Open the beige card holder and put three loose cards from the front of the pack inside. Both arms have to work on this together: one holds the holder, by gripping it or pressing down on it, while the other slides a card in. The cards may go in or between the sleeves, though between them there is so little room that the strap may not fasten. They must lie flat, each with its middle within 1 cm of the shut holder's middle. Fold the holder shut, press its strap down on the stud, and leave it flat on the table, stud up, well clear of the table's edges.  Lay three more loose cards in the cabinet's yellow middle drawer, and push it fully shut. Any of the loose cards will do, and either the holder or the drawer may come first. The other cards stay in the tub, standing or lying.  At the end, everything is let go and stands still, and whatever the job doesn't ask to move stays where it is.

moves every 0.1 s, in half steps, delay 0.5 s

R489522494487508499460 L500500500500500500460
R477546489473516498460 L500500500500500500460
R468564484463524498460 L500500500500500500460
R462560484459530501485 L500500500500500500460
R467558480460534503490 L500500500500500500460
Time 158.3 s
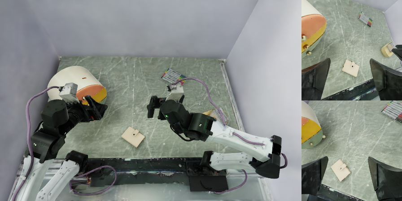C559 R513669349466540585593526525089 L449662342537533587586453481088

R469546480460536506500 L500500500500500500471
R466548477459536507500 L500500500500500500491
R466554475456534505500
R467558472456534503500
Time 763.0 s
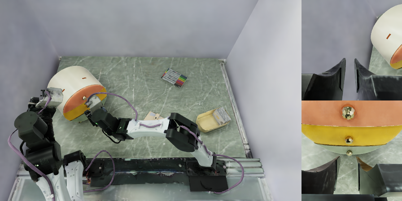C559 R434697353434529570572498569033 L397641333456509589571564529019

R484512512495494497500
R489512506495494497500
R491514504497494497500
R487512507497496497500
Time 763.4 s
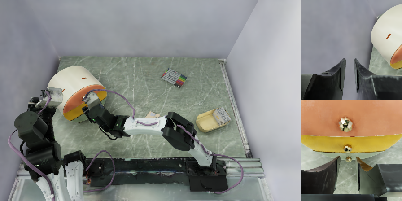C559 R431696358435528571574499568033 L397641333456509589571564529019

R486512509
R486512509497496497500
R493514506497494497500
R497512503497494497500
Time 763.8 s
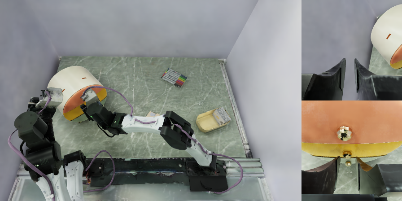C559 R429696360435529571574499568033 L397641333456509589571564529019

R498510498497494497500
R497510497498494498500
R497510497
R497508497
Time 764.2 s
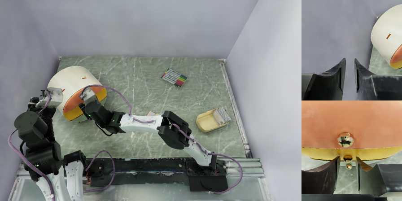C559 R427696362436529571574499567033 L397641333456509589571564529019

R500508498
R500508498
R502508500
R502508500
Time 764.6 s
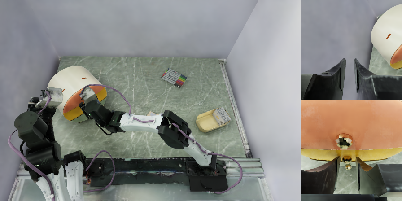C559 R427697362436529571574499568033 L397641333456509589571564529019

R502506500
R502506500
R502506500
R502506500
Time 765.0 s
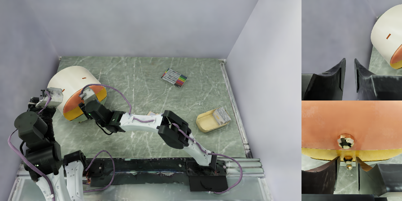C559 R426697362434530569572499569033 L397641333456509589571564529019

R502506500
R502506502
hold
hold
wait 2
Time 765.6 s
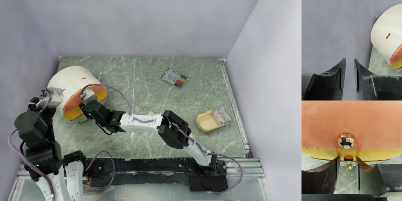C559 R426697362434530569572499570033 L397641333456509589571564529019

hold
hold
hold
hold
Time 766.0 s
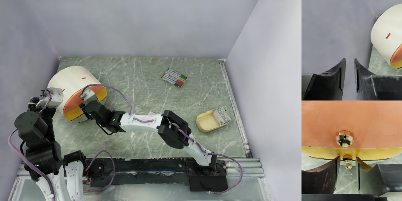C559 R427698362434530569572499570033 L397641333456509589571564528019

R500500500500502500466
R500500498500502500466
R500500500500502500479
R500500500500502498480
R500500500500502498480
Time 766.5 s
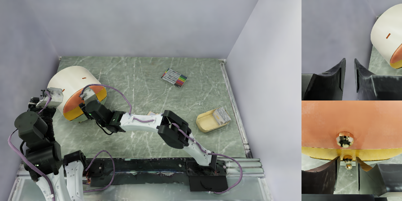C559 R426698362434530569572499570033 L397641333456509589571564528019

R500500500500502498480
hold
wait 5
R512500489
R521500481
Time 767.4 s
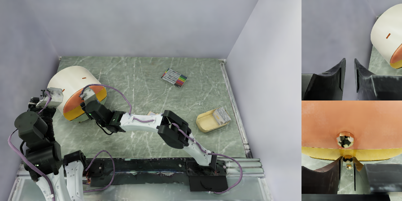C559 R426698362434530569572499570020 L397641333456509589571564528019

R541500463
R560500446
R574500433
R577500430
